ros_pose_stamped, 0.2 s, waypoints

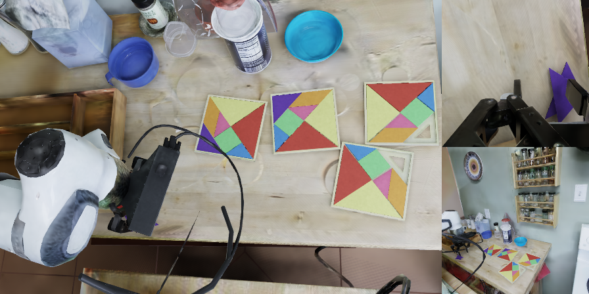R 278 145 35, -2 -2 -100, -97 25 1, 53. Camera 144 -205 856, 28 24 -93, 7 -97 -23
pose: {position: {x: 0.2778, y: 0.1453, z: 0.0347}, orientation: {x: 0.611, y: -0.791, z: 0.003, w: 0.013}}
gripper: {position: 0.0534}

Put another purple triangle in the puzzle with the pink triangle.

pose: {position: {x: 0.2636, y: 0.1540, z: 0.0350}, orientation: {x: 0.661, y: -0.751, z: 0.000, w: -0.001}}
